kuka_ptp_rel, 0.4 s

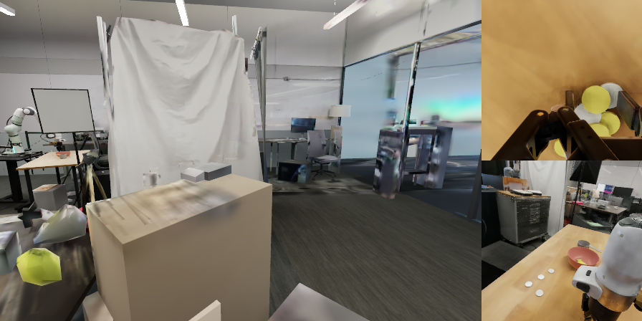R joints 14 28 6 -138 -14 166 -28, 447 188 13, 1 0 -100, -87 49 -1, 46. Camera 2899 -3476 615, 7 98 -20, 100 -7 0

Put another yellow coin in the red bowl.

PTP_REL {A1 -0.07, A2 -0.63, A3 0.15, A4 -0.45, A5 0.09, A6 0.03, A7 -0.24}
GRIP(5.5)
